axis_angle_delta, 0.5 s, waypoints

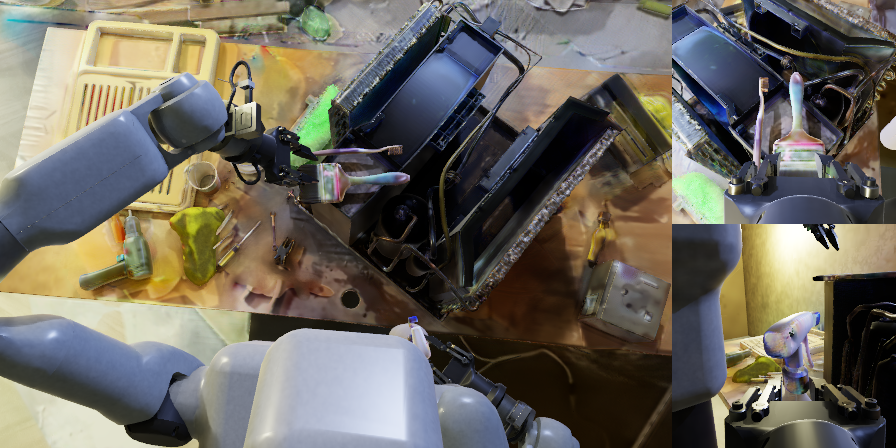R 110 -187 258, 55 82 -18, 83 -56 -1, 31. L 394 36 449, 7 -57 -82, -99 -12 0, 41. Camera 119 -25 1293, 21 2 -98, 8 -100 0

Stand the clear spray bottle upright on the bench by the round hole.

right position: 7.5 11.5 0.1; rotation: 0.30 -0.39 0.87 2.9; gripper: 0.0
left position: 0.0 0.0 0.0; gripper: 4.2
